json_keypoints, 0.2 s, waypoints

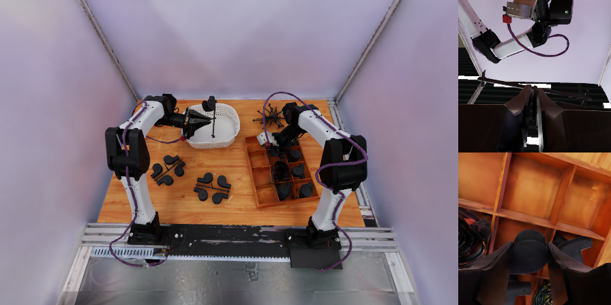R 349 -171 90, -13 52 -84, 90 42 12, 39. L 379 102 258, -8 -98 -18, 99 -10 9, 4. Camera -110 -2 853, 51 3 -86, 2 -100 -2
{"right": {"points": [365.2, -233.7, 191.4, 322.5, -183.5, 86.9, 375.8, -158.7, 93.8]}, "left": {"points": [388.6, 219.9, 280.0, 390.9, 101.2, 259.0, 367.4, 103.5, 256.9]}}

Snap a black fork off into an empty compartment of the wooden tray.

{"right": {"points": [364.8, -238.0, 181.6, 337.4, -181.3, 78.9, 355.4, -172.8, 80.8]}, "left": {"points": [388.7, 219.9, 280.0, 389.2, 101.4, 258.8, 369.4, 103.3, 257.1]}}
